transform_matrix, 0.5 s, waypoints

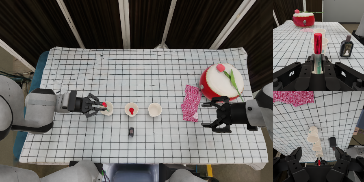R 306 -272 246, 5 64 -77, -100 9 0, 72. L 337 189 109, 8 -95 -31, -100 -9 0, 14. Camera 158 8 853, 35 2 -94, 9 -100 1
right matrix: -0.071 -0.996 0.054 0.306 -0.766 0.089 0.637 -0.272 -0.639 0.004 -0.769 0.246; gripper: 0.072
left matrix: 0.023 -0.996 0.084 0.337 -0.305 -0.087 -0.948 0.189 0.952 -0.004 -0.306 0.109; gripper: 0.014

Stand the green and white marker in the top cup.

right matrix: -0.065 -0.996 0.058 0.306 -0.762 0.087 0.642 -0.272 -0.645 -0.002 -0.764 0.247
left matrix: 0.022 -0.996 0.085 0.336 -0.309 -0.088 -0.947 0.190 0.951 -0.005 -0.310 0.107; gripper: 0.045
